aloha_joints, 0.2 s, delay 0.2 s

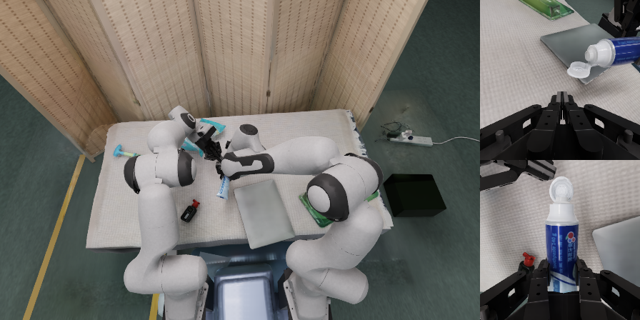R joints -31 19 63 -132 3 145 -11, 436 77 153, -10 31 -94, -13 -94 -30, 27. L joints 1 42 0 -90 -38 94 81, 561 105 101, -46 -63 -62, -88 41 24, 1. Camera -146 1 1254, 52 1 -85, -2 -100 -2
[0.025, 0.737, -0.006, -1.578, -0.672, 1.647, 1.420, 0.01, -0.547, 0.329, 1.103, -2.308, 0.052, 2.537, -0.186, 0.32]

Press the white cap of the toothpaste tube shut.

[0.024, 0.744, -0.006, -1.569, -0.673, 1.644, 1.421, 0.00, -0.542, 0.342, 1.098, -2.302, 0.052, 2.538, -0.186, 0.00]
